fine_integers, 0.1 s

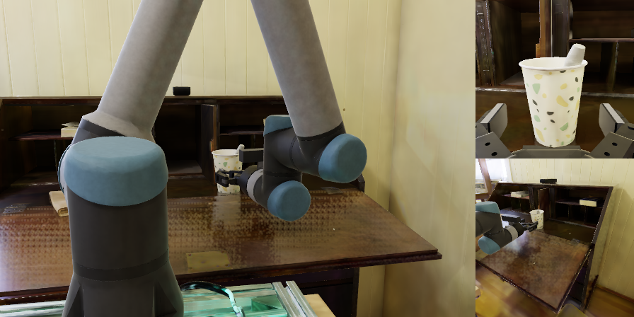R 468 -233 71, 99 17 0, 17 -99 0, 85. Camera -480 -62 280, 97 -17 -18, -18 -98 0
46844,-23318,7094,-21395,-1801,-21306,8485

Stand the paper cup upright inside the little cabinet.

48441,-23041,6507,-21395,-1794,-21305,8457
